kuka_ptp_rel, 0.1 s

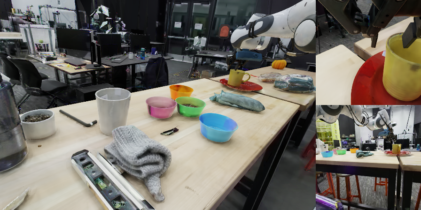R joints -26 36 -12 -70 7 138 0, 704 -491 120, 41 -31 -86, -61 -79 -1, 44. Camera 118 571 295, 71 -58 -39, -60 -80 8

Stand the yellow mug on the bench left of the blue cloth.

PTP_REL {A1 0.12, A2 0.34, A3 -0.14, A4 0.04, A5 -0.22, A6 0.50, A7 0.21}
GRIP(36.3)
